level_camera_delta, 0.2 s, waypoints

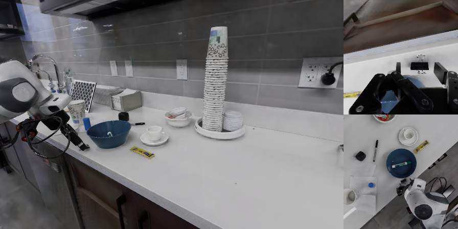R -368 325 592, 33 91 27, -65 1 76, 63. Camera 347, -1 33 94, 100 3 0

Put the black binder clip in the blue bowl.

R502503511501500501501
